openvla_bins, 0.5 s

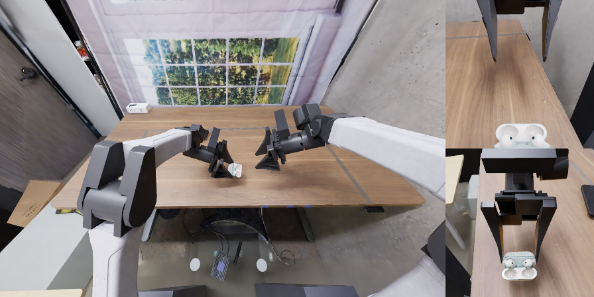R 128 42 498, -86 25 45, 15 -72 68, 57. L 33 85 561, 94 32 13, -15 72 -68, 58. Camera 547, -1 -69 -72

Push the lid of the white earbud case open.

139 131 128 127 127 128 255 128 141 141 127 128 129 60
